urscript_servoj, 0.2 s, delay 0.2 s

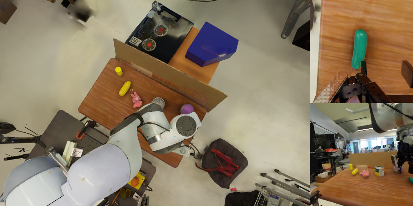R joints -12 32 -11 -115 11 146 -45, 558 -234 62, 1 2 -100, -25 97 1, 54. Camera 461 -167 1056, 15 8 -98, 54 -84 1
servoj([-0.2103, 0.5549, -0.1914, -2.0027, 0.1971, 2.5491, -0.7864])
rq_move(99)

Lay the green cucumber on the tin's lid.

servoj([-0.2170, 0.6053, -0.2195, -1.9591, 0.2119, 2.5521, -0.7195])
rq_move(100)
